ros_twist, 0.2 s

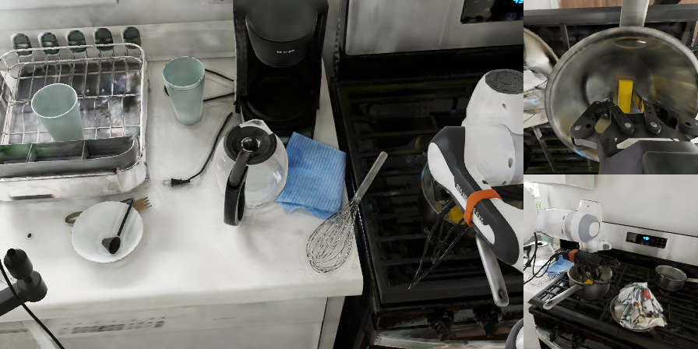R 540 -295 65, -2 -1 -100, -14 99 0, 50. Camera -202 42 1183, 58 4 -82, 7 -100 0

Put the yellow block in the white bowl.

twist: {linear: {x: 0.001, y: 0.002, z: -0.001}, angular: {x: 0.03, y: -0.02, z: 0.01}}
gripper: {position: 0.050}
